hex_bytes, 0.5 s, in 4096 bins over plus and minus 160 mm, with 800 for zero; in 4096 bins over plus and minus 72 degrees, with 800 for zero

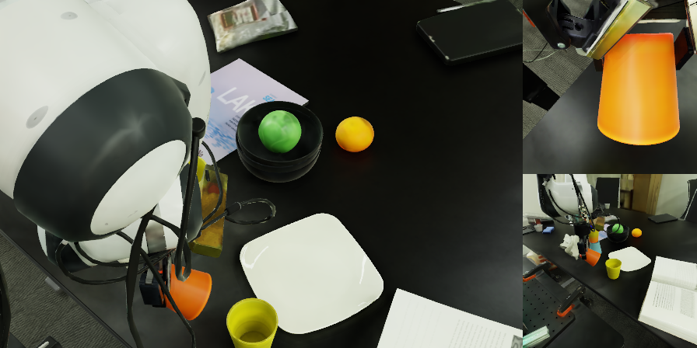R -152 859 545, -1 100 -4, 5 4 100, 63. Camera 958, 0 74 67, 100 0 0

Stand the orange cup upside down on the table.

8257F380785BA5F6F7B80
